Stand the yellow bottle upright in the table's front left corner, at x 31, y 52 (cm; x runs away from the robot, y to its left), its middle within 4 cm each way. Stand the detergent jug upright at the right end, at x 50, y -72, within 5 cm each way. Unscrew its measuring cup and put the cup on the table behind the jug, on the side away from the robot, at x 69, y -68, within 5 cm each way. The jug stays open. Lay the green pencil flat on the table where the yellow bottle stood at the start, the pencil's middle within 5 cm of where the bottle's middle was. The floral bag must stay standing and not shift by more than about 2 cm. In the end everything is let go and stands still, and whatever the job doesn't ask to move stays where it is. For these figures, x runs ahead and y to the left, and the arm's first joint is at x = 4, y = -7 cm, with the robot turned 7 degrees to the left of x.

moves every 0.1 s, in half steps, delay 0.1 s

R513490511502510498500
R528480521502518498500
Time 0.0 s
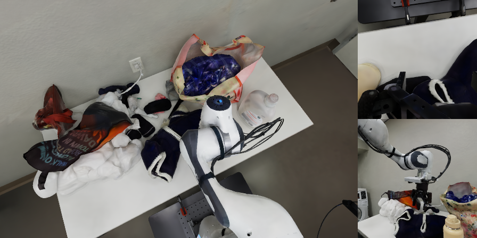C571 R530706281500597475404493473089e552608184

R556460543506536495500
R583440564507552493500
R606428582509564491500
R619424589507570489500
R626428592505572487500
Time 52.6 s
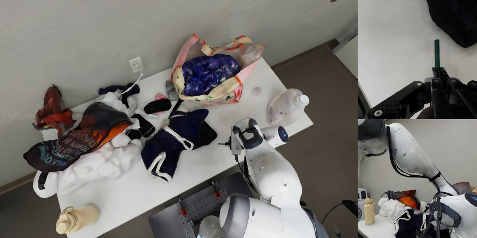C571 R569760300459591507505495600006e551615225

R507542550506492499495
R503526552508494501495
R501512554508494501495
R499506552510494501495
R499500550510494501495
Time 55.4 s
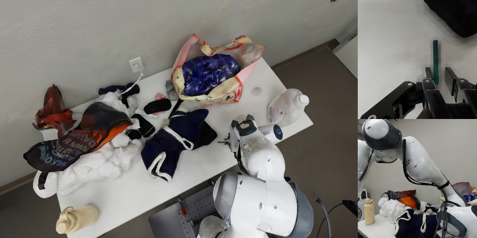C571 R571769307459591508502492600024e549622237

R500498496
R500500496
R499500494
R499500494
R500500496
hold
R502484498500500500511
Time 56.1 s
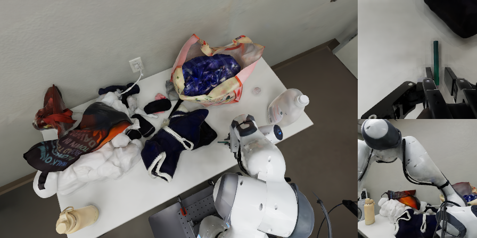C571 R571769306459591508502492600023e550622236

R504468498500500500511
R508436497500500500531
R510410495500500500523
R508392495498502500540
R504384496498502500533
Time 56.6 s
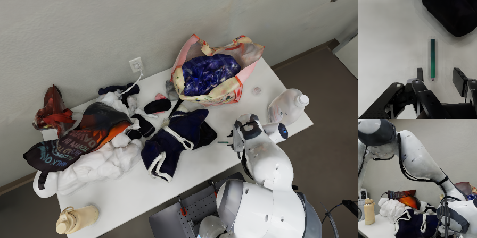C571 R573761306459591508501492600051e551619231

R499400494498504500534
R495420494498504500524
R493454495498504500514
R493480495496502498505
R494498497
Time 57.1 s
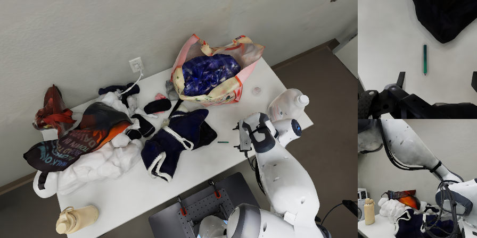C571 R574744306458590510501490599089e553613218

R496504498494502497500
R496506502496502496500
R498504504
R500504504
R502504504
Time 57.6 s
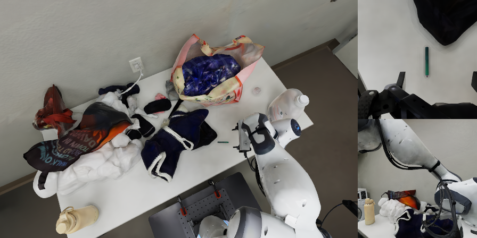C571 R573744305458590508501491600089e553612217

R506502503
R507502505
R507502505
R505502506
R505502506
R503502506
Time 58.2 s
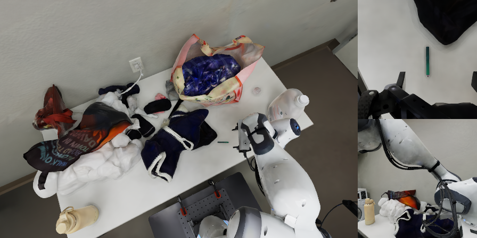C571 R573744305459591508502492600089e553612217

R502502504
R502502504
hold
hold
hold
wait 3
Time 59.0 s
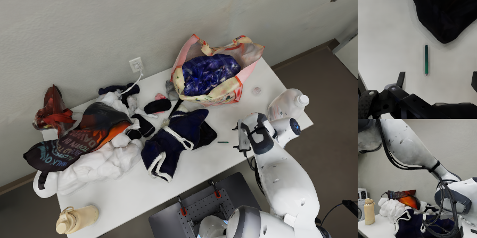C571 R574744306459591508502492600089e553612217

hold
hold
hold
hold
hold
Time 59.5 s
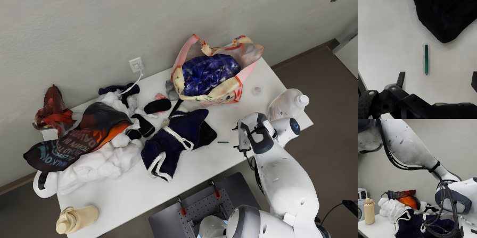C571 R574744306460591508502492600089e553612217

hold
hold
hold
hold
hold
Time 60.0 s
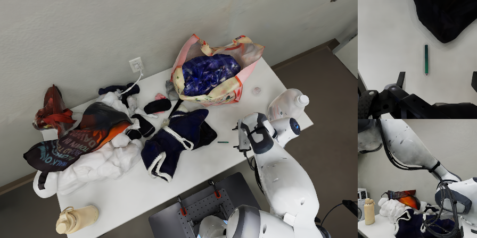C571 R574744306460591508502492600089e553612217

done
